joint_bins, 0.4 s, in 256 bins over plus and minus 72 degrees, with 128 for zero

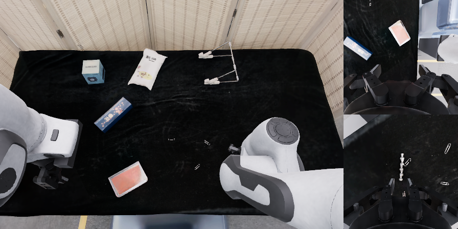R joints -26 3 24 -159 -4 161 164, 385 -259 62, 0 -1 -100, 46 89 -1, 30. L joints 1 -39 -1 -154 0 112 45, 324 249 301, -4 1 -100, -100 0 4, 85. Camera 218 -27 844, 40 3 -91, 3 -100 -2

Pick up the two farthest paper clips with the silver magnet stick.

160 140 97 128 128 140 129 89 128 128 128 128 128 128 128 255
